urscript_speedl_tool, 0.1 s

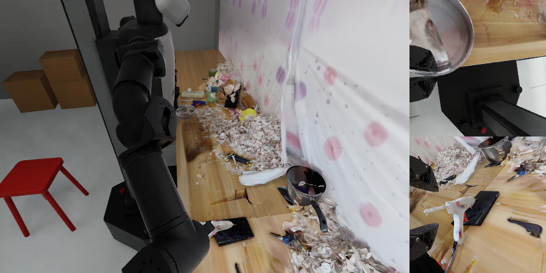R -4 603 312, 36 64 67, -68 68 -28, 53. L -208 694 1168, -2 91 -41, -100 -1 4, 5. Camera 742, 0 61 79, 100 0 0

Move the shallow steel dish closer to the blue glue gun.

speedl(in_tool([0.000, 0.000, 0.000, 0.00, 0.00, 0.00]), a=5) # right
rq_move(107) # right
speedl(in_tool([-0.038, -0.004, 0.068, 0.00, 0.00, 0.00]), a=5) # left
rq_move(255) # left
